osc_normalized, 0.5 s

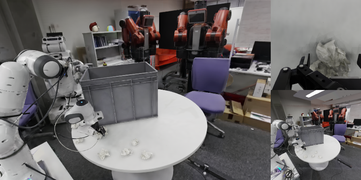R 455 60 17, 23 8 -97, -34 94 0, 88. Camera 63 -768 745, 64 65 -40, 69 -72 -7

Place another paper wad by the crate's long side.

[0.000, -0.007, 0.001, -0.003, -0.003, 0.004, 0.00]
